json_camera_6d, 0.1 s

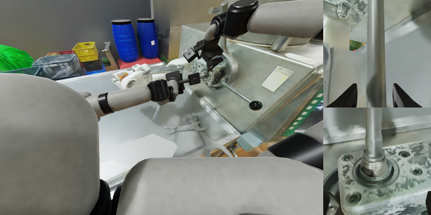R 212 -219 505, 17 36 92, -37 -84 39, 89. L 95 -135 531, 44 -32 84, 25 94 23, 31. Base. Camera 566, 0 -70 -72
{"right": {"position": [0.212, -0.219, 0.505], "rotation": [-0.914, 0.406, 0.008, -0.370, -0.842, 0.393], "gripper": 0.089}, "left": {"position": [0.095, -0.135, 0.531], "rotation": [0.865, -0.104, -0.491, 0.246, 0.941, 0.233], "gripper": 0.031}, "base": [0.000, 0.000, 0.000]}

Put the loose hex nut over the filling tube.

{"right": {"position": [0.212, -0.219, 0.505], "rotation": [-0.914, 0.406, 0.008, -0.371, -0.841, 0.393], "gripper": 0.089}, "left": {"position": [0.093, -0.130, 0.519], "rotation": [0.862, -0.100, -0.498, 0.241, 0.943, 0.229], "gripper": 0.051}, "base": [0.000, 0.000, -0.001]}
